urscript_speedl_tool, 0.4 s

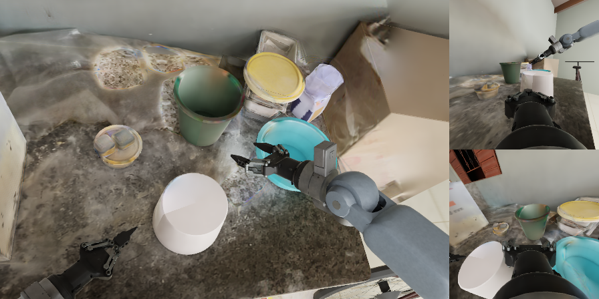R 227 684 419, -58 56 59, 78 16 61, 85. L -18 763 216, 66 13 74, 74 1 -67, 0. Camera 857, 21 84 50, 97 -25 0

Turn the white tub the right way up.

speedl(in_tool([-0.162, -0.095, -0.088, 0.76, -0.09, -0.78]), a=5) # right
rq_move(9) # right
speedl(in_tool([-0.003, 0.002, 0.000, 0.00, -0.01, 0.00]), a=5) # left
rq_move(254) # left
